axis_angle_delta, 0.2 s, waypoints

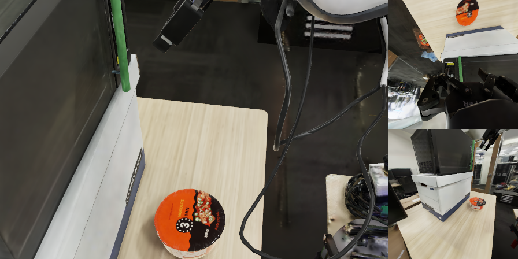R 468 -154 473, 56 -10 -82, 17 99 -1, 88. Camera 349 381 849, 11 -67 -73, -99 -15 0

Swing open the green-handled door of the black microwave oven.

position: 0.4 -0.1 0.3; rotation: 0.31 -0.35 0.88 0.9
